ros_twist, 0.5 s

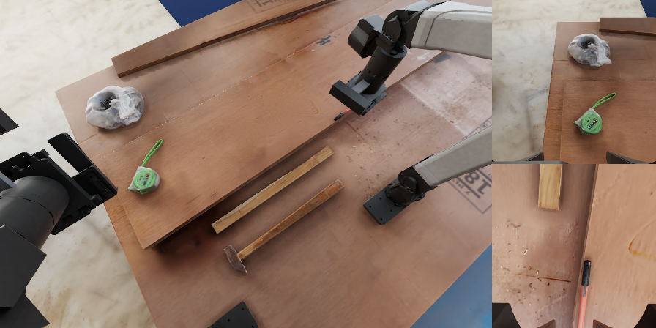R 267 -371 74, -3 5 -100, 99 12 -3, 43. L 340 303 247, 74 2 -67, 3 -100 0, 74. Camera 120 132 584, 31 -21 -93, -56 -83 0

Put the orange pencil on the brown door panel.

right_twist: {linear: {x: 0.000, y: 0.002, z: -0.002}, angular: {x: 0.02, y: -0.01, z: 0.00}}
right_gripper: {position: 0.042}
left_twist: {linear: {x: 0.000, y: 0.000, z: 0.000}, angular: {x: 0.00, y: 0.00, z: 0.00}}
left_gripper: {position: 0.074}
